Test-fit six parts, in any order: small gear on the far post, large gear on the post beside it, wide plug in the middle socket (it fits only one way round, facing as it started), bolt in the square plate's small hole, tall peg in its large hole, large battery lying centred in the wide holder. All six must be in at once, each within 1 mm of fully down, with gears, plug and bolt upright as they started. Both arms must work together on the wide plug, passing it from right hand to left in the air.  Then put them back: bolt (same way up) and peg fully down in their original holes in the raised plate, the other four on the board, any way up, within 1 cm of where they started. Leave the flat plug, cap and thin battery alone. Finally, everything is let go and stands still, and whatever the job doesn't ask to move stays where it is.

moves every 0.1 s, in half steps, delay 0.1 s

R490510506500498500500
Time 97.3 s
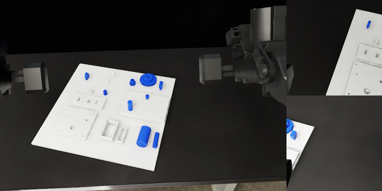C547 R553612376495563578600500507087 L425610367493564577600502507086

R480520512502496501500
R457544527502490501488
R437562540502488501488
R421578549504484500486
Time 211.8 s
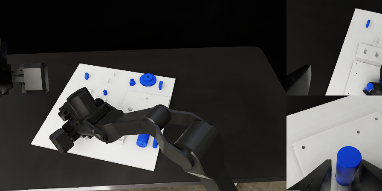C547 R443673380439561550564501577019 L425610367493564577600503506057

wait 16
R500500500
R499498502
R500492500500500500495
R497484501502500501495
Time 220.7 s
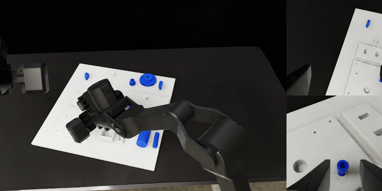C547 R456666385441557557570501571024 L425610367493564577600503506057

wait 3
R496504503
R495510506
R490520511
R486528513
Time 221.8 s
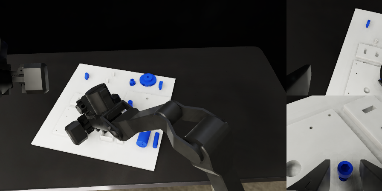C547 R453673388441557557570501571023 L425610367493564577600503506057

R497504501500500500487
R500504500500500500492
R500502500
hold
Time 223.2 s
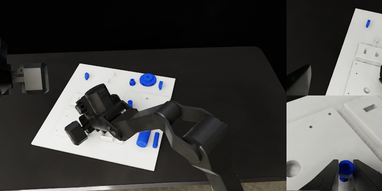C547 R453673388441557557570501571011 L425610367493564577600503506057

R534466513500508500494
R555462524500514500494
R585462537500518500500
R600462542500522500500
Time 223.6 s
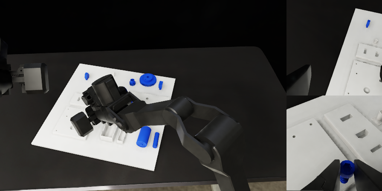C547 R463665392445557562575501566009 L425610367493564577600503506057

R609468547500524500500
R609472547500524500500
R610494545500522500491
R610512545500522500491
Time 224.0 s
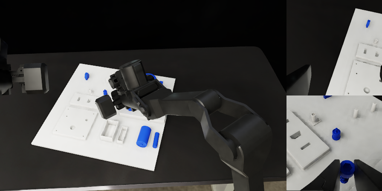C547 R482660401455557569584501554009 L425610367493564577600503506057

R593534539498520499491
R577542535500518500491
R549538523500512500491
R533532515500506500491
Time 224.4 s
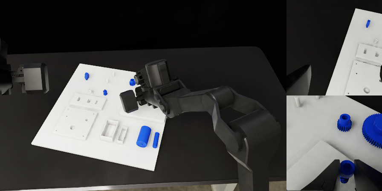C547 R501667409465557575591501541009 L425610367493564577600503506057

R513514505
R504508500
hold
hold
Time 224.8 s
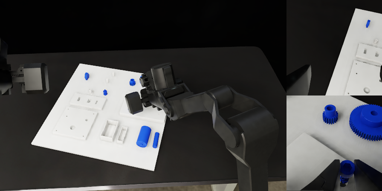C547 R502669410466557575591501541009 L425610367493564577600503506057

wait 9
R501504498
R499506497499500497491
R501506498
R501506498497500496491
R500506500
R500506500
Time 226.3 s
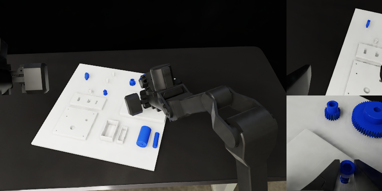C547 R502670409466558574591500541009 L425610367493564577600503506057

R502506501
R500506500
R500506500
hold
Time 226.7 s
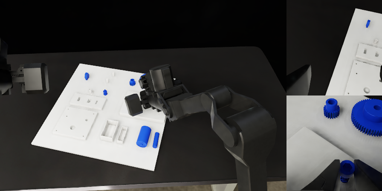C547 R502671409467558574591500541009 L425610367493564577600503506057

hold
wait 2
R499506502
R499514502
R501514503
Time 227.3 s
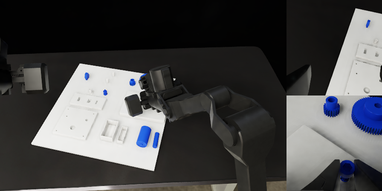C547 R502672409467558574591500541009 L425610367493564577600503506057

R501508503
R500506500497500501514
R500502500497500501512
R499500502500502500511
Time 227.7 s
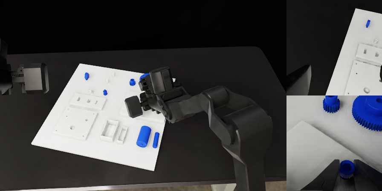C547 R502674409467559573591500541025 L425610367493564577600503506057

hold
hold
hold
hold
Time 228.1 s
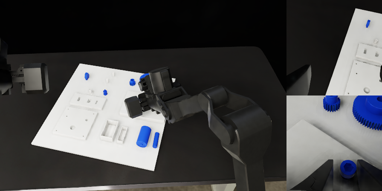C547 R502674409467559574591500541019 L425610367493564577600503506057

hold
R500494500
R500490500
R500474500
R500464500
R503448495500500500506
R505442489500500500506
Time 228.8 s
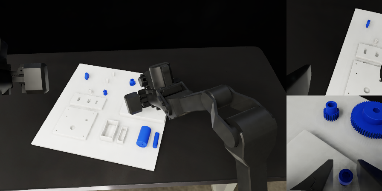C547 R502668409467559574591500541021 L425610367493564577600503506057

R508438480500500500515
R512438472500500500512
R516442464500500500521
R518444460500500500514
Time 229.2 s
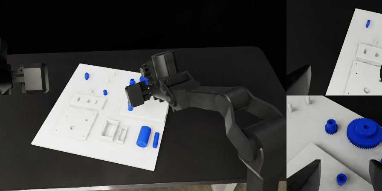C547 R504656405467559574591500541043 L425610367493564577600503506057

R518444460500500500522
R517444459500498500514
R515452463498498499519
R515456467498500499510
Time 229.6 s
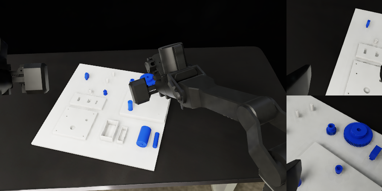C547 R508643397467559574591500541076 L425610367493564577600503506057

R510470476500500500509
R506480485
R504492493
hold
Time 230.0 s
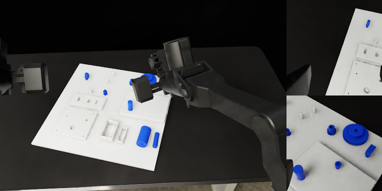C547 R509638394467559574591500541085 L425610367493564577600503506057

hold
hold
hold
hold
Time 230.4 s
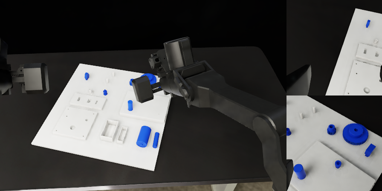C547 R509638394467559574591500541085 L425610367493564577600503506057

hold
hold
hold
hold
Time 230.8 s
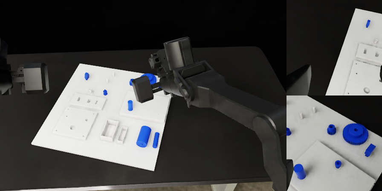C547 R509638394467559574591500541085 L425610367493564577600503506057

hold
hold
hold
hold
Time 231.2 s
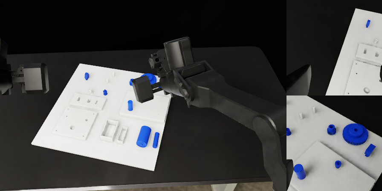C547 R510638394467559574591500541085 L425610367493564577600503506057

done
